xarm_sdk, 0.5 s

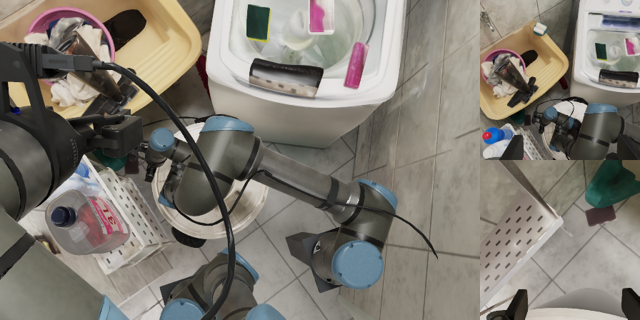R 496 284 488, -3 37 -93, 87 -45 -21, 88. L 358 151 1530, 46 -16 -87, -34 -94 0, 87. Camera 184 20 1970, 15 -5 -99, -31 -95 0
right.set_servo_cartesian([495.9, 284.3, 487.6, -167.4, -17.6, 58.6])
right.set_gripper_position(850)
left.set_servo_cartesian([357.7, 151.2, 1529.7, -179.8, -29.2, -20.0])
left.set_gripper_position(844)

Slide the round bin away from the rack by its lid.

right.set_servo_cartesian([488.4, 269.4, 486.8, -167.2, -17.2, 58.5])
left.set_servo_cartesian([357.6, 151.2, 1529.7, -179.7, -29.2, -20.1])
